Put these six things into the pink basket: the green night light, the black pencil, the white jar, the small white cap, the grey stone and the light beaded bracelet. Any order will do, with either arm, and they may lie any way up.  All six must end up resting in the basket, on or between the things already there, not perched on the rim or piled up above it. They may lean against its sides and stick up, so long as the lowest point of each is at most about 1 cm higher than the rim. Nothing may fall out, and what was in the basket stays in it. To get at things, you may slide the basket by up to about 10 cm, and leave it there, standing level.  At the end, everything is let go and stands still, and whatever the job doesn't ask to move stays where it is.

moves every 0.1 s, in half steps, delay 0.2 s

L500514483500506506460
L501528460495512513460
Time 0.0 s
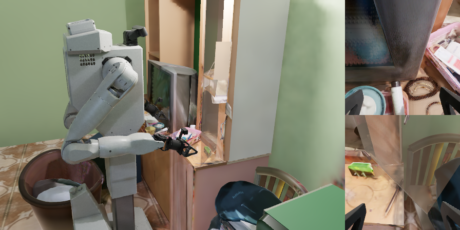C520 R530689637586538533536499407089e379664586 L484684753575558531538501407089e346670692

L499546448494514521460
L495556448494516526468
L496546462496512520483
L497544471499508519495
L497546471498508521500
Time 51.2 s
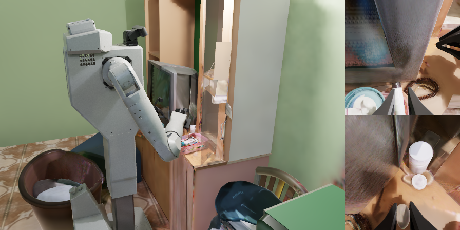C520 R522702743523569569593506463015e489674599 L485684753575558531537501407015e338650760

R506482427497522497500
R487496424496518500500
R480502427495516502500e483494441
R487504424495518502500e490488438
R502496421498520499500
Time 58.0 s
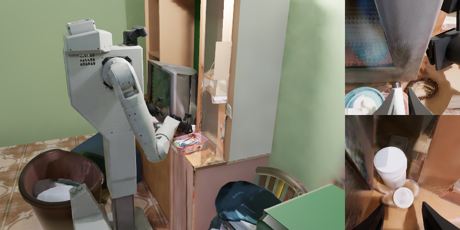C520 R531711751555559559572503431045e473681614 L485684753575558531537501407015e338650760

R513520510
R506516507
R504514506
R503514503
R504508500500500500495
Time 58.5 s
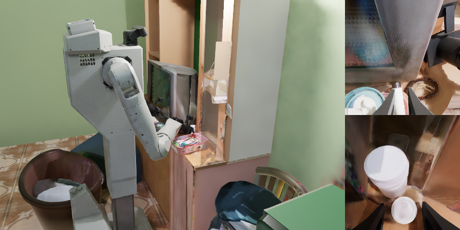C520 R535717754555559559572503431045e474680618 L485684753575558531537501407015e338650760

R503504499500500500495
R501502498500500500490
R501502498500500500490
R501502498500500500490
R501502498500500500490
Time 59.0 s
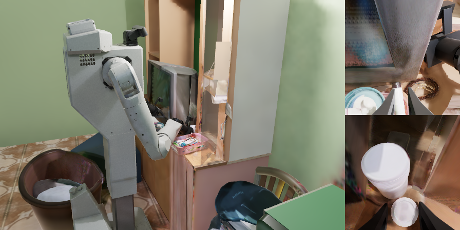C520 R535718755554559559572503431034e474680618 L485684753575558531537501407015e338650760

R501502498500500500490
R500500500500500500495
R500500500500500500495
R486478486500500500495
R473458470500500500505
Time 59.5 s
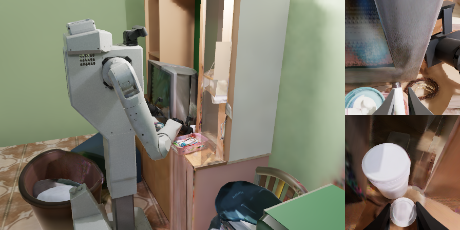C520 R535718755554559560572504431030e474680618 L485684753575558531537501407015e338650760

R477466476
R491498486
R501510492
R501502496
hold
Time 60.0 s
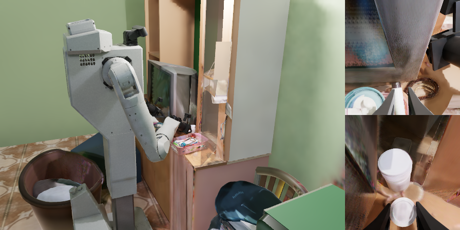C520 R531712752554558561573504431030e473681615 L485684753575558531537501407015e338650760

R501502496
hold
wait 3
R493472484497504501500
R487444469494508504500
R482440454496506505500
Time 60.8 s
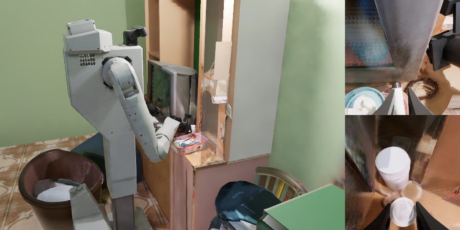C520 R531712751555559559572503430030e472681614 L485684753575558531537501407015e338650760

R481456445
R484470433497500503500e471508449
R494488450e475506466
R491490453497500501500
R482486448499496504500
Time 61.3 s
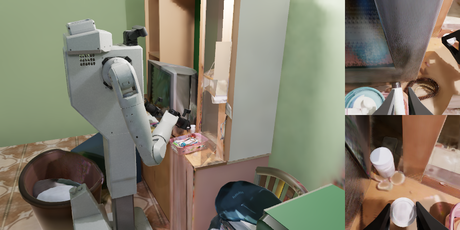C520 R529700738555563555569502428030e468682606 L485684753575558531537501407015e338650760

R486476432499496502500
R498492445
R494504446496498500500
R490502444
R489498442499496502500
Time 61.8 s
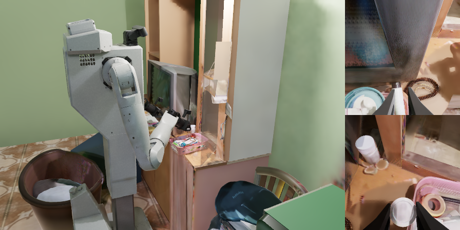C520 R528697725554565554570501428030e465682594 L485684753575558531537501407015e338650760

R496506445
R497504469
R493512484
R494514493
R496518490e513490479
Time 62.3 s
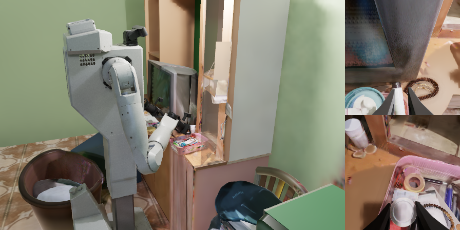C520 R527698713553566553570501429030e464680582 L485684753575558531537501407015e338650760

R496518488e515490478
R501516487
R508508490498500499500
R505508493
R500508494
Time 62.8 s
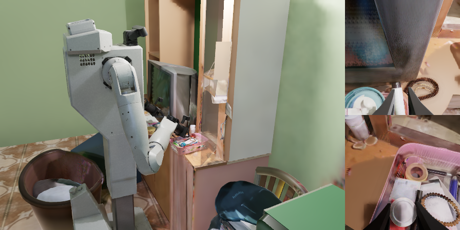C520 R525702710551567554571502430030e465678578 L485684753575558531537501407015e338650760

R500508496
R501504498
hold
hold
hold
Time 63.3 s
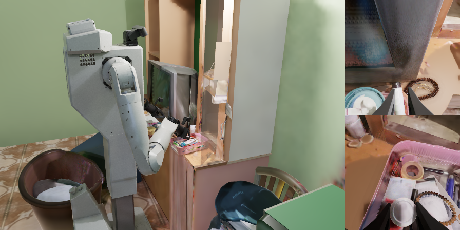C520 R526704709552567553571501430030e466678577 L485684753575558531537501407015e338650760

hold
hold
R499500502500500500514
R499500502500500500511
R500500500500500500507
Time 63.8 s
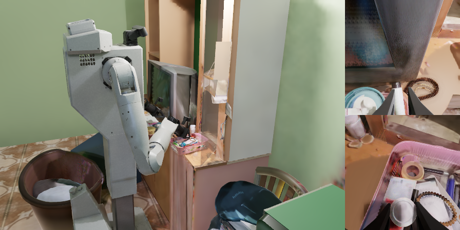C520 R526704709552567554571501430031e466678577 L485684753575558531537501407015e338650760

hold
hold
hold
R495478502503498497500
R492458503504496495500
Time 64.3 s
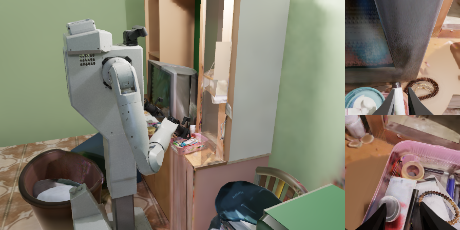C520 R526704709552567554571501430040e466678577 L485684753575558531537501407015e338650760

R495452528510492491513
R501458552513488488513
R503468551513490490508
R513480555513492490500
R512494567513492490500
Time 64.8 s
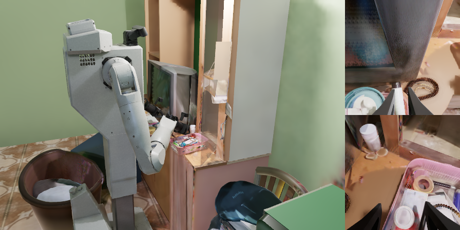C520 R524696716552560561576502435052e469677578 L485684753575558531537501407015e338650760

R510504573510490491500
R513502574509492493495
R518504574511494494495
R517506571511494494494
R515512571509494495500
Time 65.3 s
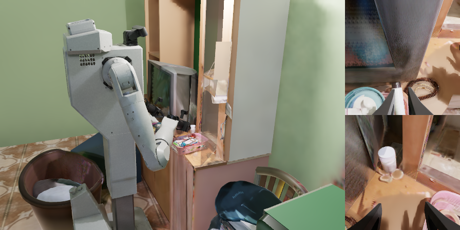C520 R526696732551549571580502441049e474678588 L485684753575558531537501407015e338650760

R517516565507494494500
R518512557506496496500
R514508545505496498500
R512508535
R510508528503498497500
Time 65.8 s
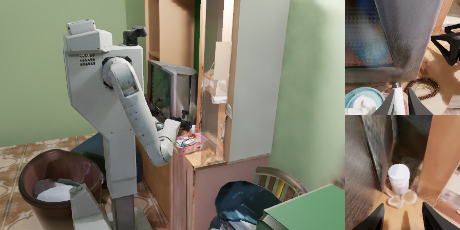C520 R529700747549542576583503445045e478679599 L485684753575558531537501407015e338650760

R509508521
R506508517e495502517
R507506516
R505504515
R505504515503498499500
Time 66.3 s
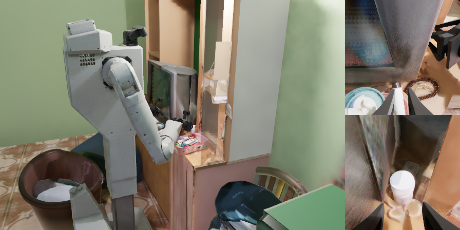C520 R532702753549540578584502446045e479679604 L485684753575558531537501407015e338650760

R507506514
R507502509
R502498505
R500498504
hold
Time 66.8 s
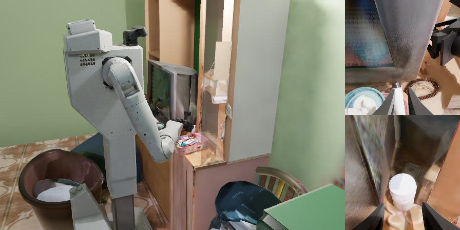C520 R533704755548540578584502446045e480679607 L485684753575558531537501407015e338650760

hold
hold
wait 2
R507510514
R515520527500502500500
R516522530
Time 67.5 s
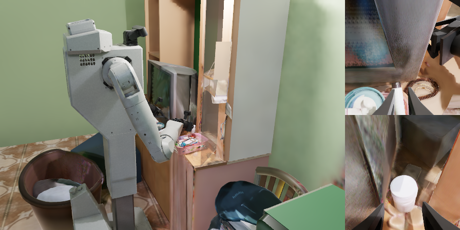C520 R533704756548539578585503447045e480679608 L485684753575558531537501407015e338650760

R512514529
R511512522
R513510516
R508506507500500500495
R501502503500500500495
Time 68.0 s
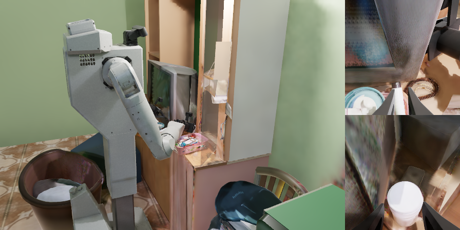C520 R536708762549539578584503446045e480678615 L485684753575558531537501407015e338650760

R500502500500500500490
R500500500500500500490
R500500500500500500490
R498500499500500500495
R500500500500500500495
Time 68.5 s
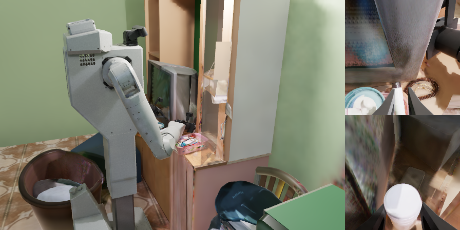C520 R537709762549539578584503446040e481678615 L485684753575558531537501407015e338650760

R490480483500500500495
R477458465500500500505
R483464472
R499496482
R506510490
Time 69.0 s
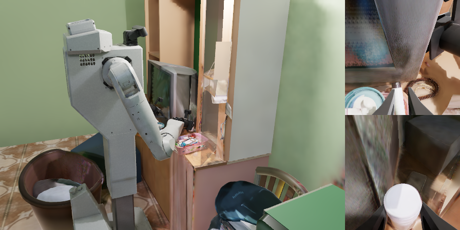C520 R534702761548538579585503447040e480678613 L485684753575558531537501407015e338650760

R504502495
R503500497
R503500497
R503500497
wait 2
R495476485499504502500
R490452472497506501500
R498444445497508503500
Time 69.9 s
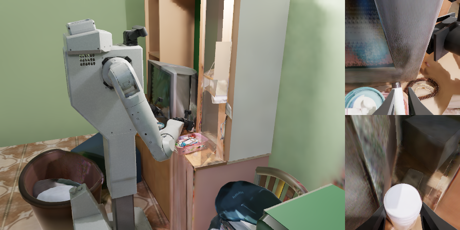C520 R534702758549539578584503446040e480678610 L485684753575558531537501407015e338650760

R511450425493512506500
R523470415491514505500
R521486420491510505500
R513494436491508505500e478504463
R517502436491508505500e475504466
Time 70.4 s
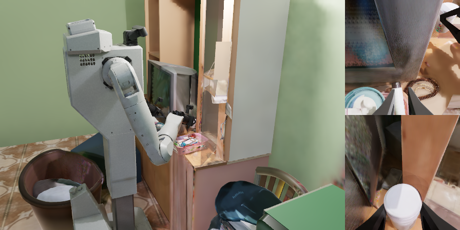C520 R537690743555544571578503438040e478679601 L485684753575558531537501407015e338650760

R520504433493510506500
R514504439493508506500
R520512433491508505500
R523516432493508506500
R522516435493508506500
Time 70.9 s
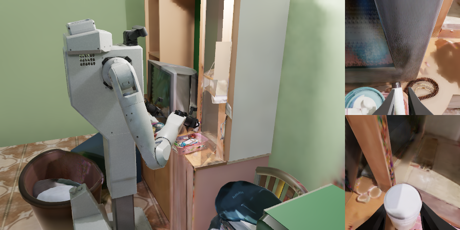C520 R542690727557551564573503432040e474679592 L485684753575558531537501407015e338650760

R518524438494508504500
R515528448496506505500
R512528455496504505500e504488463
R511522461497504503500e509488467
R509510478
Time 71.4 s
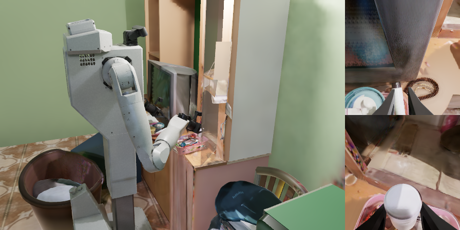C520 R547695713559557557568503427040e472678583 L485684753575558531537501407015e338650760

R509510488
R505516493
R504518491
R504518491501502498500
R502518490
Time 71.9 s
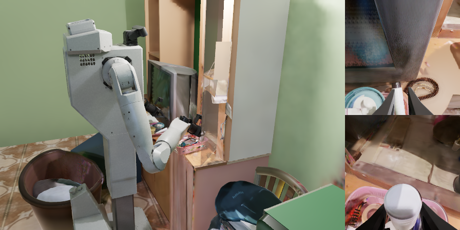C520 R549698708560558556567503426040e473676579 L485684753575558531537501407015e338650760

R499518493
R500518494
R503514493
R501510496
R501506498
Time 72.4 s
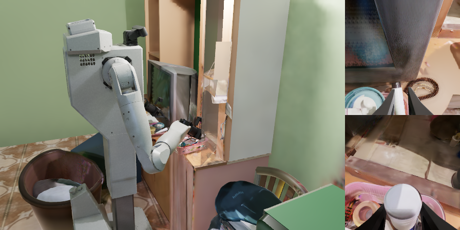C520 R549701706561557555566503425040e472676577 L485684753575558531537501407015e338650760

hold
hold
hold
hold
hold
hold
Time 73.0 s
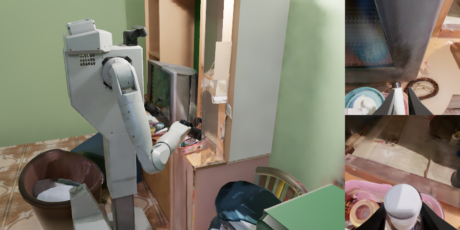C520 R550702706560557556566503425040e472676577 L485684753575558531537501407015e338650760

hold
R500500500500500500515
R498500499500500500515
R500500500500500500510
hold
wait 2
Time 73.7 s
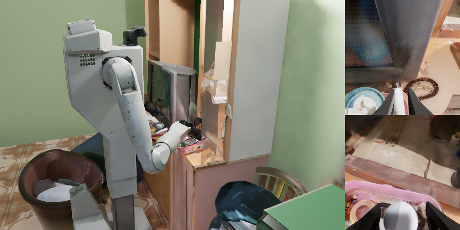C520 R550702706561557556566503425054e472676576 L485684753575558531537501407015e338650760

R492482493
R487464484
R480446464
R478438446
R472440424
R468446414
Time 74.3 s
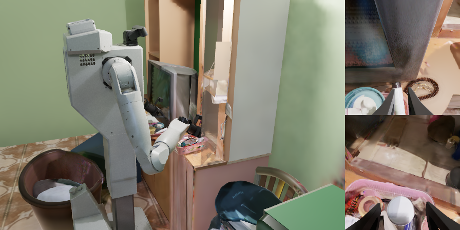C520 R547694702560557556566503425054e471675572 L485684753575558531537501407015e338650760

R474466431
R483484457
R489494474
R490490481e509480473
R496488483e514480475
